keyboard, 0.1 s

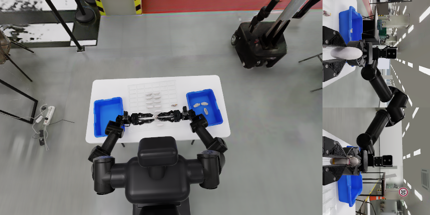R -20 1152 378, -100 1 -6, -6 2 100, 13. L -66 1162 376, 100 -1 7, 7 0 -100, 22. Camera 1328, 0 93 37, 100 0 0

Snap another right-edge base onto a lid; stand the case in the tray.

R> a3 r1 s2 x13 L> d2 r1 s1 x22
